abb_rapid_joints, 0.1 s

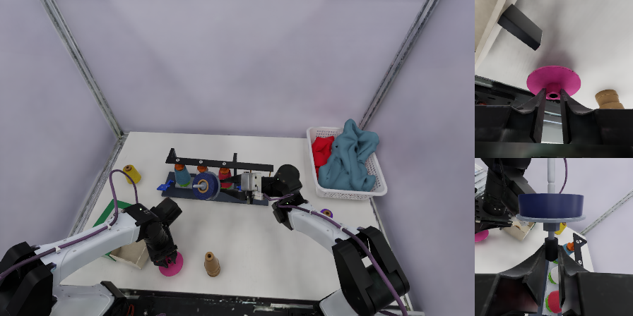R joints 28 92 51 54 -67 -21, 294 16 269, -9 99 9, 83 2 55, 17. L joints -33 77 45 -56 0 -63, 143 174 49, 1 -1 -100, 50 -87 2, 21. Camera -73 -54 849, 63 3 -77, 5 -100 0
T_ROB_R: MoveAbsJ [27.8,91.8,51.2,54.0,-66.7,-21.2], vmax, fine, tool0;
T_ROB_R: g_MoveTo 17.4;
T_ROB_L: MoveAbsJ [-33.2,77.2,44.7,-56.1,0.0,-63.1], vmax, fine, tool0;
T_ROB_L: g_MoveTo 21.0;

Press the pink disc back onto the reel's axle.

T_ROB_R: MoveAbsJ [28.5,91.2,49.4,54.0,-66.9,-22.1], vmax, fine, tool0;
T_ROB_R: g_MoveTo 0.0;
T_ROB_L: MoveAbsJ [-32.8,72.2,52.0,-65.0,1.3,-66.0], vmax, fine, tool0;
T_ROB_L: g_MoveTo 0.0;
